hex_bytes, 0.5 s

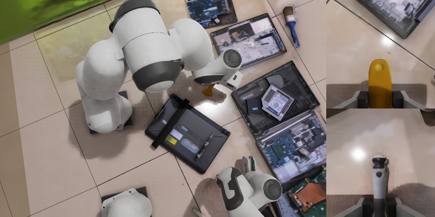R 375 1106 -147, 1 100 0, 3 0 -100, 15. L 239 1050 300, 0 100 1, 87 1 -49, 26. Camera 1123, 0 99 16, 100 0 0

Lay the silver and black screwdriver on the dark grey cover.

6E46C269280A7FE691FCE6BC4E77ED803802894CD9
